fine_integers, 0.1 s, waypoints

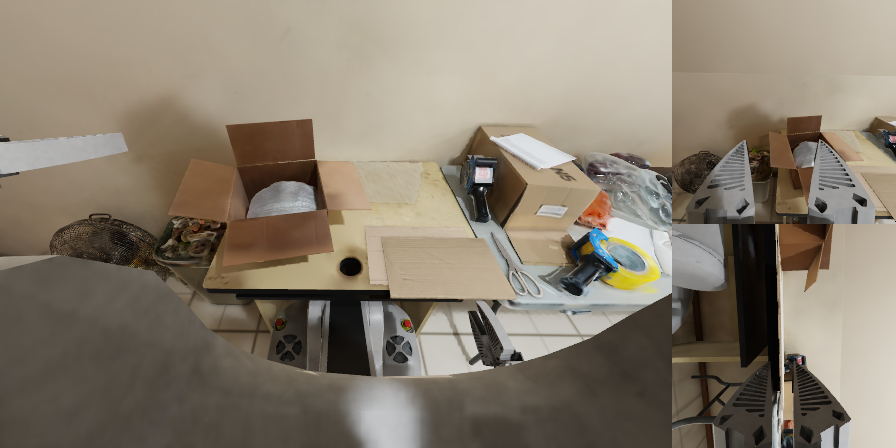R 13 -298 9, 100 0 -4, 4 -2 100, 36. L 15 338 416, 94 1 -35, 2 -100 2, 119. Base. Head 0 45. Camera -240 24 550, 70 1 -71, 1 -100 0
1262,-29772,924,12496,12246,12006,3551,1491,33750,41627,25774,402,17946,11906,0,0,0,0,7901

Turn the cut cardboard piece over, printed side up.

1286,-29595,653,12342,12266,11984,3638,1471,33741,41615,25778,398,17942,11906,-35,24,1,0,7896
